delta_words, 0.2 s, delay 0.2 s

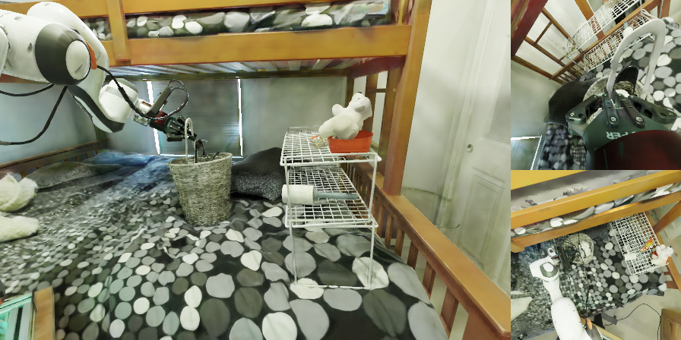R -253 171 998, 86 49 13, -20 57 -80, 13. Camera 528, 0 30 95, 100 1 0

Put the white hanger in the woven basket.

R down 31 away 20 tipnear 4 ccw 2 close 13
